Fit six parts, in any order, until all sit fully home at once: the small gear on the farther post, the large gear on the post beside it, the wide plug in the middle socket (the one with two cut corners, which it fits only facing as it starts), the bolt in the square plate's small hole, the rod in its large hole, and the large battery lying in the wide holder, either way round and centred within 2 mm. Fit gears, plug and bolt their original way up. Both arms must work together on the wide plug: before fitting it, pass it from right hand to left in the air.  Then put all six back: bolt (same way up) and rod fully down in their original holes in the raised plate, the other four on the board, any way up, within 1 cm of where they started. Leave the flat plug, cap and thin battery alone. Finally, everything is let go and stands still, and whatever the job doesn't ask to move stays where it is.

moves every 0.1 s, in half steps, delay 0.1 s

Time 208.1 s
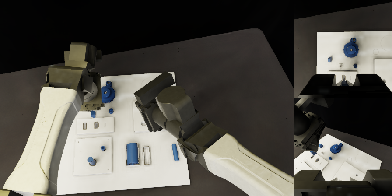C563 R498665326448556564577499564033 L459669330491593536600507507009

L497572475478500511491
L497576475478500511491
L496580478480500510491
L496580478480500510491
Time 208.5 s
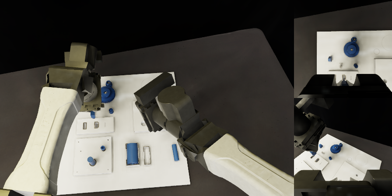C563 R498665326448556564577499564033 L459670329491593535599507507009

L497574480483500510491
L498566487486500511491
L497562490487502510491
L500556493489502508491
